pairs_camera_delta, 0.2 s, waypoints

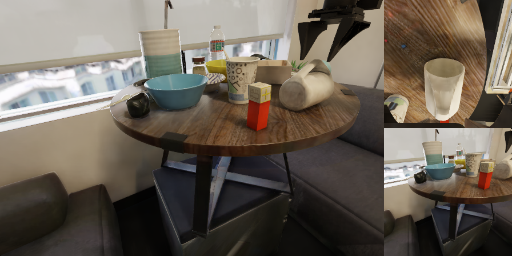R 273 -161 410, -1 92 40, 57 34 -75, 53. Camera 189, -6 -88 -47

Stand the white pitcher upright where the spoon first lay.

position x=-5 y=+4 z=+7 rotation rx=-1.4 ry=+0.7 rz=+4.4 grip=+1
